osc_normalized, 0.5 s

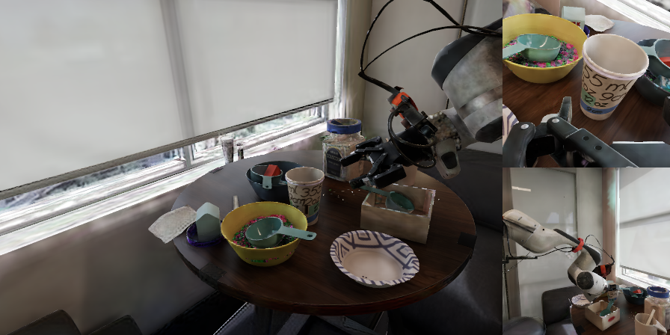R 604 58 121, 71 56 -44, 67 -73 15, 88. Camera 300 616 401, 68 -62 -38, -69 -72 -7

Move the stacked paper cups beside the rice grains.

[0.069, 0.049, -0.030, 0.103, 0.042, -0.122, -0.99]
